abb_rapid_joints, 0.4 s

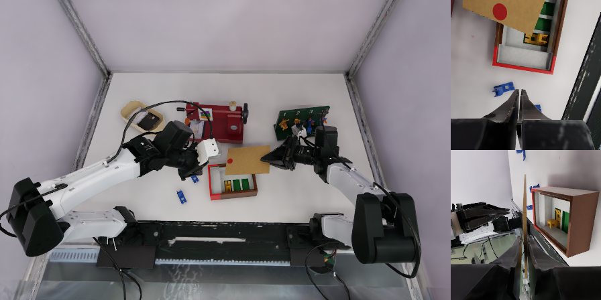R joints 2 69 25 3 -60 48, 224 -141 143, 35 88 -33, -3 -34 -94, 3. L joints -44 69 49 -35 19 25, 179 75 139, 17 -61 -77, -96 -27 0, 0. Camera -147 -22 874, 48 2 -88, 2 -100 -1
T_ROB_R: MoveAbsJ [2.1,69.3,24.9,3.0,-60.3,48.1], vmax, fine, tool0;
T_ROB_R: g_MoveTo 3.3;
T_ROB_L: MoveAbsJ [-44.4,69.3,49.2,-34.6,18.7,24.6], vmax, fine, tool0;
T_ROB_L: g_MoveTo 0.0;

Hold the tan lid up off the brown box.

T_ROB_R: MoveAbsJ [-13.2,65.0,30.5,-10.8,-64.3,43.6], vmax, fine, tool0;
T_ROB_R: g_MoveTo 0.0;
T_ROB_L: MoveAbsJ [-45.3,69.9,50.2,-35.3,17.8,22.3], vmax, fine, tool0;
T_ROB_L: g_MoveTo 12.8;
